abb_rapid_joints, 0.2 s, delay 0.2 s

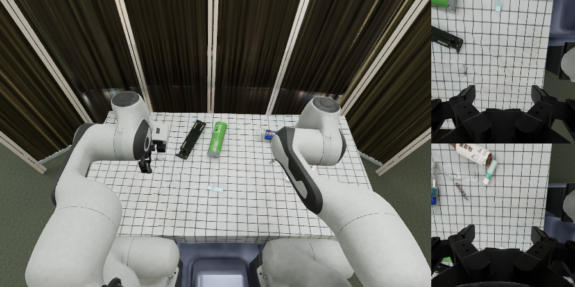R joints 0 -41 -1 -153 1 112 45, 330 -255 319, 1 2 -100, -100 3 -1, 85. L joints 0 -41 1 -153 1 112 44, 331 257 320, 0 1 -100, -100 -2 0, 85. Camera -107 29 1114, 55 -1 -84, 1 -100 2
T_ROB_R: MoveAbsJ [-0.5,-41.5,-1.1,-153.4,0.7,112.5,45.1], vmax, fine, tool0;
T_ROB_R: g_MoveTo 84.9;
T_ROB_L: MoveAbsJ [0.0,-40.8,0.9,-152.5,1.0,111.8,44.1], vmax, fine, tool0;
T_ROB_L: g_MoveTo 84.9;

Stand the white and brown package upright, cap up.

T_ROB_R: MoveAbsJ [0.1,-31.2,-10.0,-148.7,-0.3,116.8,26.7], vmax, fine, tool0;
